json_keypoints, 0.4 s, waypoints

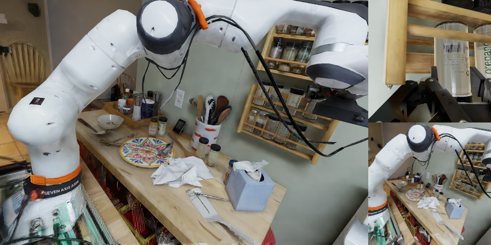R 725 -411 416, 80 38 -46, -43 90 0, 46. Camera -87 -508 507, 70 61 -38, 70 -69 18
{"arm": {"points": [629.2, -456.6, 471.7, 739.5, -440.9, 416.3, 711.5, -381.6, 416.3]}}

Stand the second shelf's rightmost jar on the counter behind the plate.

{"arm": {"points": [591.3, -467.7, 495.0, 692.0, -432.1, 438.7, 680.6, -409.0, 438.8]}}
